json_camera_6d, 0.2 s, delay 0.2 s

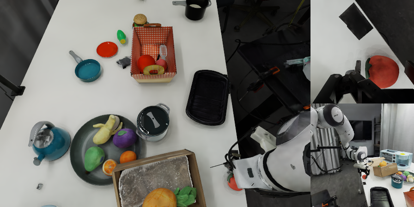R 276 247 599, 0 45 89, 75 59 -30, 71. Camera 677, 0 -45 -89
{"arm": {"position": [0.276, 0.247, 0.599], "rotation": [0.661, -0.669, 0.341, 0.751, 0.590, -0.298], "gripper": 0.071}}

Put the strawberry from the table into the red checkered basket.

{"arm": {"position": [0.269, 0.257, 0.606], "rotation": [0.664, -0.667, 0.338, 0.747, 0.593, -0.299], "gripper": 0.072}}
